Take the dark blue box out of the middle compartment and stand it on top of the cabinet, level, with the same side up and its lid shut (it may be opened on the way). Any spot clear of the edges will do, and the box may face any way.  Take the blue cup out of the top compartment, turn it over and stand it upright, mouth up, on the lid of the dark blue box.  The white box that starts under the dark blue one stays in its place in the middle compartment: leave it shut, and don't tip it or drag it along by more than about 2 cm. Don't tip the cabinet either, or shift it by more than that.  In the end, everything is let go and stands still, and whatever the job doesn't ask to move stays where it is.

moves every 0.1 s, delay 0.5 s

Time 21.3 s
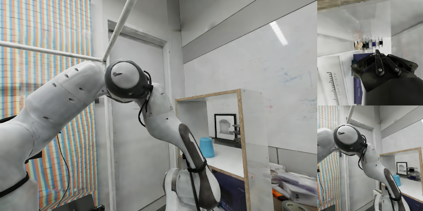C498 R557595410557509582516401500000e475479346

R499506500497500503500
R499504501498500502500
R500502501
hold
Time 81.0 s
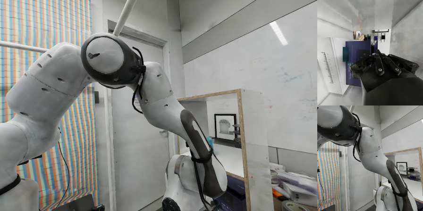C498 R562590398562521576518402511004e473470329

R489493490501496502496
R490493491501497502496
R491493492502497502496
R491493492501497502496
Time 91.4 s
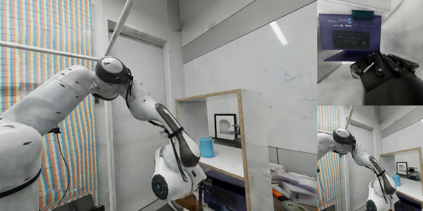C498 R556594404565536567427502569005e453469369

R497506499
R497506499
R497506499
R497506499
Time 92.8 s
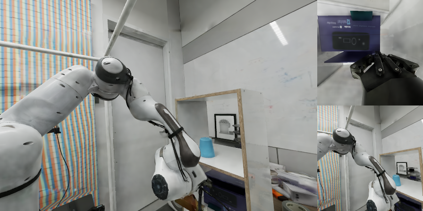C498 R556594404565536567428499569005e453470369

R500499499498499500514
hold
R501497499
R501497500
R500497501
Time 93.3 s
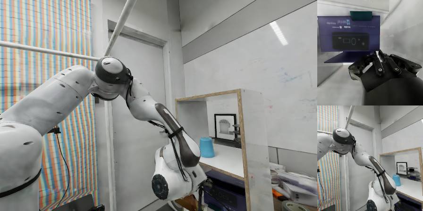C498 R556594404564536567428499569026e453470369

R500497501
R499497502
R499497502
R499497501
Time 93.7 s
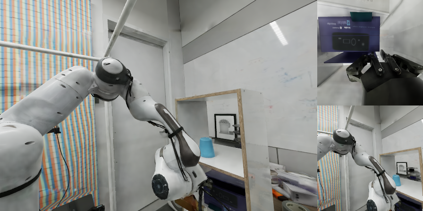C498 R556595404564537567428500569030e453470369

R500491502
R500486502
R500480502
R500476502
R499480501e489489498
R498485500e491492500
R496491500
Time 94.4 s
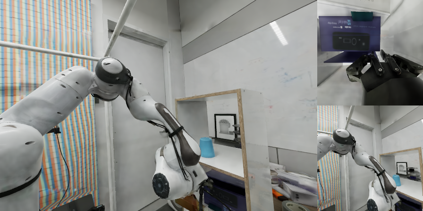C498 R557594404564538567427501569030e452469369

R494496500
R495497499
R495497498
R496496498
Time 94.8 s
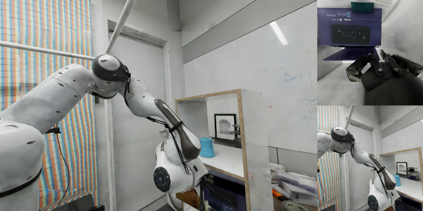C498 R558589404564538567427501569030e451467369

R497496499
R498496500
R499496501
R500498501
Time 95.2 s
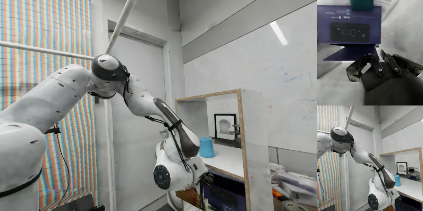C498 R557589404564538567427501569030e450467369

hold
hold
hold
hold
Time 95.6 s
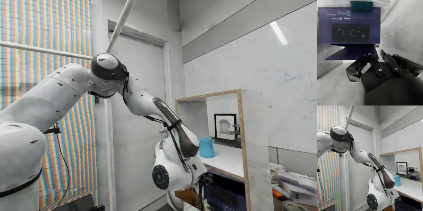C498 R557588404564538567428500569030e449466369

hold
hold
R500506498
R500512497500498500500
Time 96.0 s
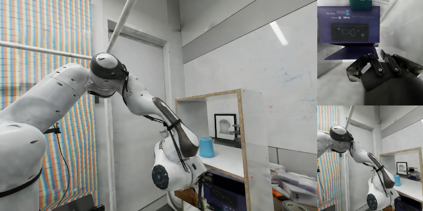C498 R556588404564538567428500569030e449466369

R500514497
R501516497
R505514500e505515511
R508512504e504515512
R512511508
R514511512
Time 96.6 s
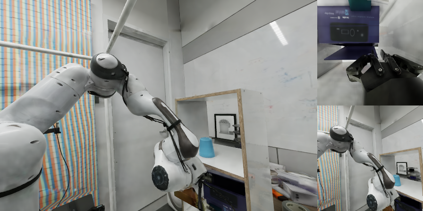C498 R556589404563537568427499568030e449466369

R514510511
R513511510
R513512509
R512512508
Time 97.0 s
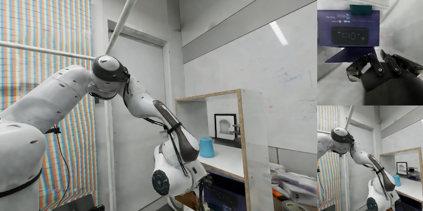C498 R556591404563537569426500567030e450468370

R511514507
R509515506
R508516504
R507517504
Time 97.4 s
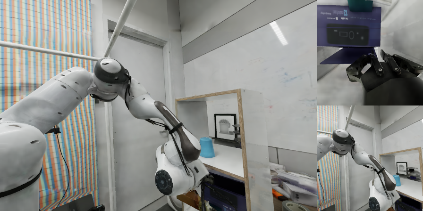C498 R558591406562536569425501566030e451470371

R507515504500502502470
R506513505500502502470
R506511505501502501474
R506509505501502501484
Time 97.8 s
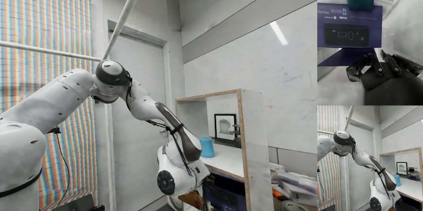C498 R559592407562536570425501566030e451472373

R506509505501502501493
R506509504
R505509504
R503510501
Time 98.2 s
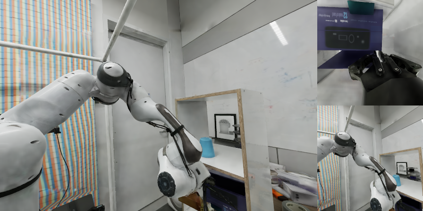C498 R559594407562537569425501566007e452473373

R502510500
R501510500
R500510499
R500510499
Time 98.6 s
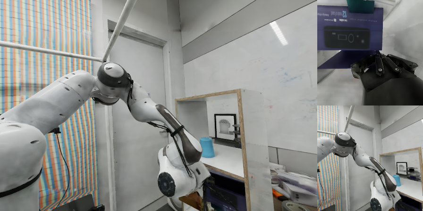C498 R560593408563536569426501567000e452473374

R500509499
R500509499
R500509499
R500509499
